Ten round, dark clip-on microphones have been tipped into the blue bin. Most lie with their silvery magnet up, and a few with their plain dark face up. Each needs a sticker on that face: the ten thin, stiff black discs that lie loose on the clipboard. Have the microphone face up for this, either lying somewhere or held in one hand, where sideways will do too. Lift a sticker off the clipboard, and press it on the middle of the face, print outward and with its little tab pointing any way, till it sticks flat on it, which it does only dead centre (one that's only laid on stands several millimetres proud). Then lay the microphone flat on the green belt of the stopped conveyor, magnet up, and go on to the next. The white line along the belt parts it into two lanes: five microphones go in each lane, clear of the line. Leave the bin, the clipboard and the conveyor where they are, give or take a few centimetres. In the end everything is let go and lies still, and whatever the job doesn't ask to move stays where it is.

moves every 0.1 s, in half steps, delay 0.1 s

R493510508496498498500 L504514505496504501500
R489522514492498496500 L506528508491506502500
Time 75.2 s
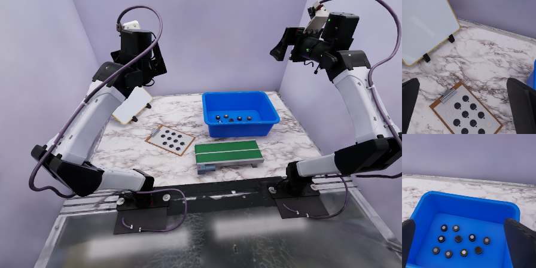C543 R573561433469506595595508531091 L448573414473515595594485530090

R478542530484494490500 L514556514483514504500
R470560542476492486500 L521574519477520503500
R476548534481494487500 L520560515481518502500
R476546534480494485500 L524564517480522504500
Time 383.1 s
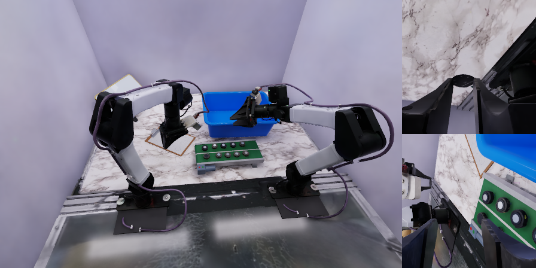C543 R534631418411531534540588526047 L465647389498600496545497410022

R523472525486506537500 L599506505505488496490
R523474528485506535500 L599504505505490496490
R523478528483506537500 L599506505505490496490
R525478528483508537500 L601506503505492496490
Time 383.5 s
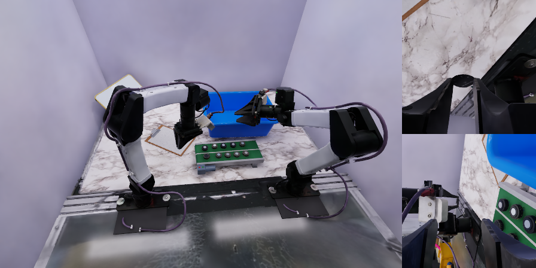C543 R538628421410519539526595516047 L479648389498600497546498411022

R528478529483508537500 L601508503503492497490
R527476530485508535500 L598506503503492497490
R525474528486508534500 L591510501503492497490
R521478526487508531500 L576512498503492497490
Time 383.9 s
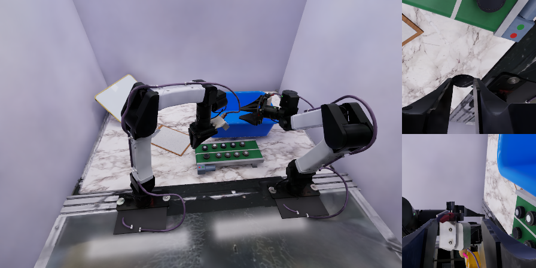C543 R543627426410508544511599505047 L494649390498600498546499411022

R520478522490506529500 L562510497502494499490
R514480520492506525500 L550516498502494499490
R511484517495506519500 L538520500
R507488515494504515500 L529522497
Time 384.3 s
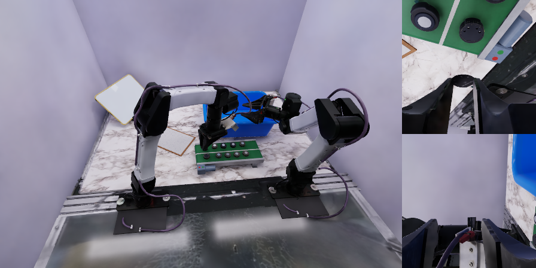C543 R546624429412499547498600498047 L503651390498600498547499412022

R507492515496506511500 L524520498
R501498514496504508500 L520520499
R494504512497504505500 L517520502505498496490
R490506513495504504500 L511522501
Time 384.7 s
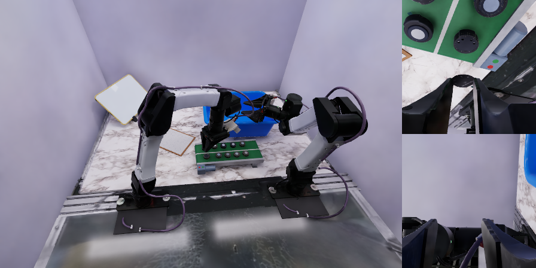C543 R547622429412494547492600498047 L506653390498600498549499413022

R486508514497506503500 L507528499
R484508513497506503500 L503528497
R489510512497504503500 L502524496
R496510514496506501500 L503518497
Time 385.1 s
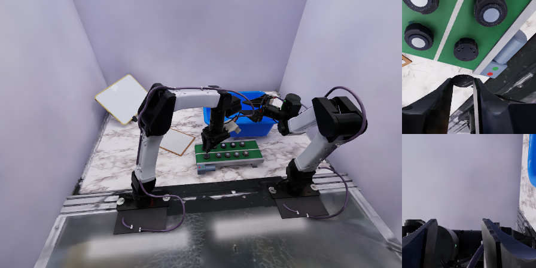C543 R545622429413494548491600497047 L506655390499600498549499413022

R499512514 L502516496
R499512514 L501516494
R499512511 L499516493
R498512510 L501512494
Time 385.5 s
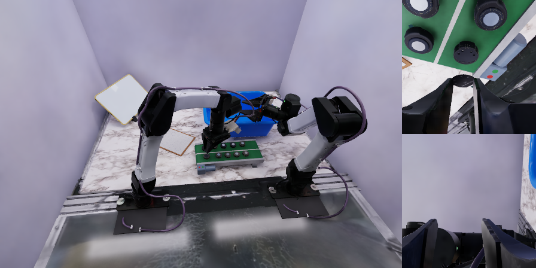C543 R545622430413493549491600497047 L507655390500600499549499413022

R498510507 L500506497
R498504504
hold
hold
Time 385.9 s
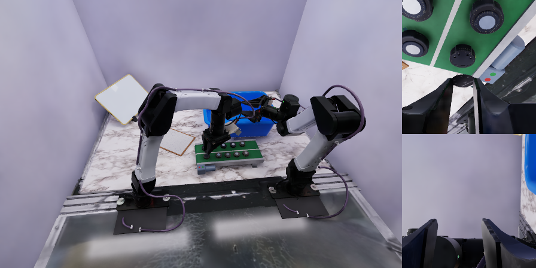C543 R545623431414495551491599495047 L507657390499600499549499413022

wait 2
L498506501
L498510501
L498514501
L500516503
L500516503
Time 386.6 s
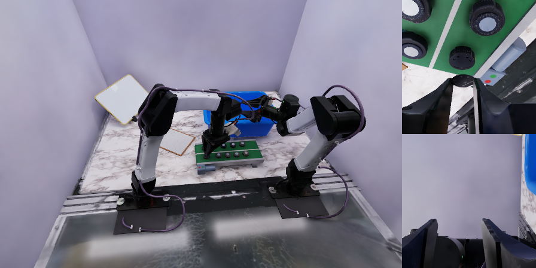C543 R545623431414495551491599495047 L507658389499600498549499413022

L501516504
L501516504
L501514504
L501514504
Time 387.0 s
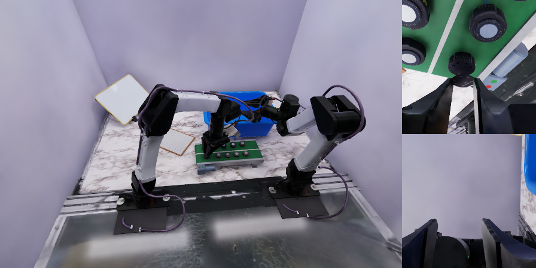C543 R545623431414495551491599495047 L507660389499600498549499413022

L501514504
L501514504
L501516504
L501516504
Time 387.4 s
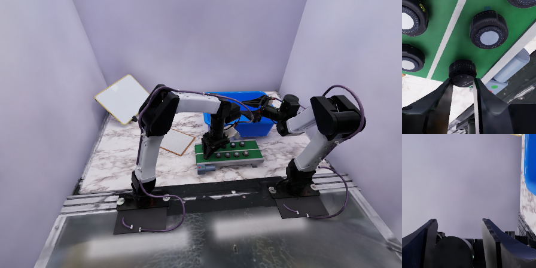C543 R545623431414495551491599495047 L507662389499600498549499413022

L501516504
L501514504
L500512503
L500512503
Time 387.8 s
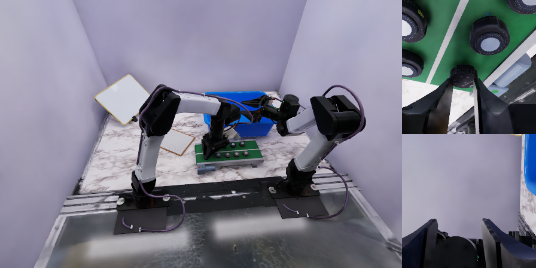C543 R545623431414495551491599495047 L507663389499600498549499413022

L500512503
L500512503
L500512503
L500512503
L500512503
L500512503
L500512503
L500512503
L500512503
L501512504
L500512503
L501512504
L500504503500500500520
L501496504500500500520
L500498503500500500517
L500496503
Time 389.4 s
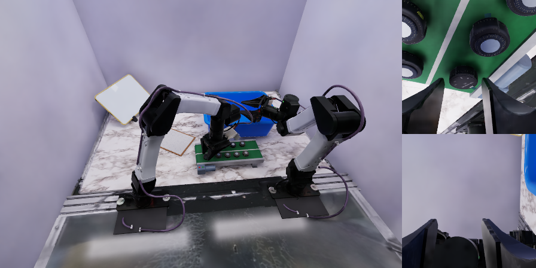C543 R545623431414495551491599495047 L507664389499600498549499413040

L498498501500492500500
L496502498500484500500
L496506498500486500500
L497508500500488500500
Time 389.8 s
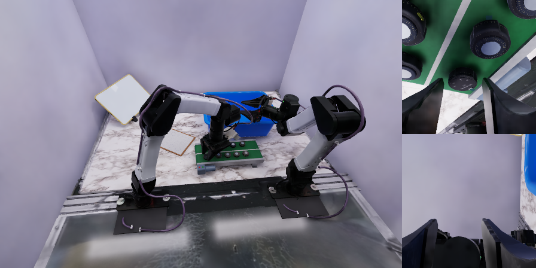C543 R545623431414494551491599495047 L507665389499600498551499414041

L500502503500494497500
L502498506
L501496504
L501496504
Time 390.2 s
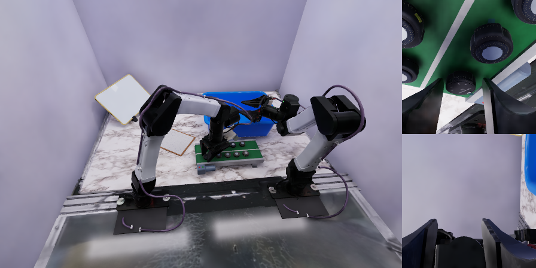C543 R545623431414494551491599495047 L506666388499600498554499416041

L501496504502498499473
L499496506502498499473
L501494504502498499481
L500494503502498499488
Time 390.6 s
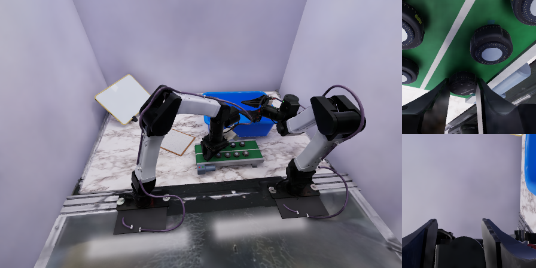C543 R545623431414494551491599495047 L507666388499600498554499416027

L501494502502498499488
L501494502502498499488
L500478503
L500462503
